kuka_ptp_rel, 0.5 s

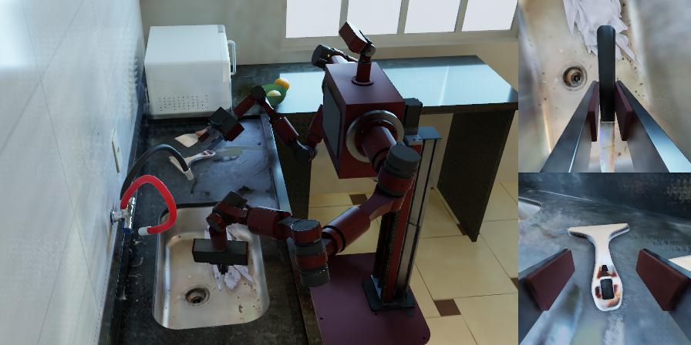R joints 115 -101 -58 -116 24 98 -47, 510 -314 222, 76 34 -55, 41 -91 0, 65. L joints -11 46 28 -99 -114 54 57, 479 332 158, -5 -36 -93, -98 18 -2, 15. Camera 502 1559 1351, -9 -82 -56, -99 11 0

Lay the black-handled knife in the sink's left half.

R: PTP_REL {A1 -0.04, A2 -0.17, A3 -0.04, A4 -0.06, A5 -0.21, A6 -0.28, A7 0.15}
R: GRIP(65.8)
L: PTP_REL {A1 11.49, A2 1.48, A3 1.31, A4 15.11, A5 -3.05, A6 -4.99, A7 13.74}
L: GRIP(0.0)
